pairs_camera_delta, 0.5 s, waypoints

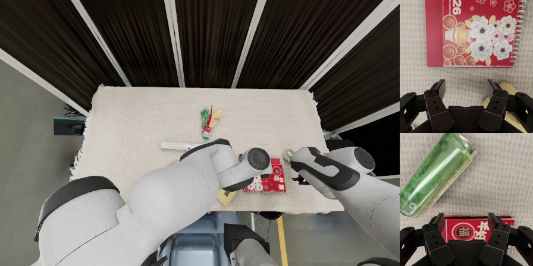R 458 186 776, -9 34 94, 2 94 -34, 65. L 202 187 777, 8 34 94, 2 94 -34, 62. Camera 859, 0 -34 -94

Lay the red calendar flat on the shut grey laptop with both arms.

R: position x=-5 y=+24 z=+48 rotation rx=+0.1 ry=-0.5 rz=-1.2 grip=+1 | L: position x=-3 y=+23 z=+43 rotation rx=+0.1 ry=+0.2 rz=+0.6 grip=-17
